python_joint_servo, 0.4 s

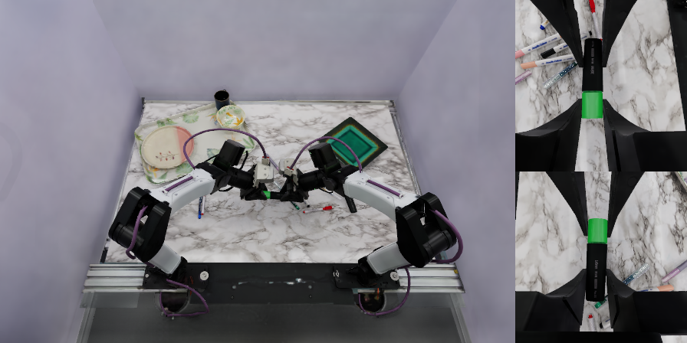R joints 29 86 50 -16 -48 -42, 243 -39 113, -1 85 -53, 100 -1 -3, 26. L joints -32 89 53 -15 48 41, 246 20 118, -4 -86 -52, -100 4 3, 26. Camera -160 54 966, 50 -1 -87, 0 -100 1
right.servo_j([0.510, 1.499, 0.874, -0.284, -0.832, -0.736])
right.gripper.move(0.026)
left.servo_j([-0.567, 1.555, 0.933, -0.261, 0.840, 0.708])
left.gripper.move(0.026)

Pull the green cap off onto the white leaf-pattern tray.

right.servo_j([0.497, 1.504, 0.867, -0.311, -0.803, -0.737])
right.gripper.move(0.000)
left.servo_j([-0.546, 1.550, 0.930, -0.306, 0.801, 0.711])
left.gripper.move(0.000)
